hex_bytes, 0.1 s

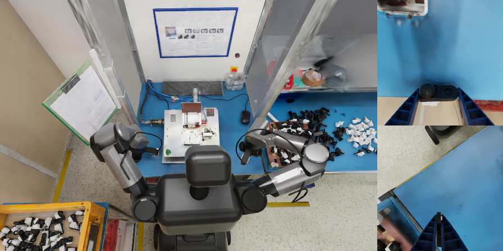R 344 1118 447, 10 99 -5, -87 11 47, 6. L -324 1204 463, -21 98 -2, 9 0 -100, 53. Camera 1213, 0 87 50, 100 0 0

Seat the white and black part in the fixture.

800800800800800800FFF7EF7FD7B6800800800DEE
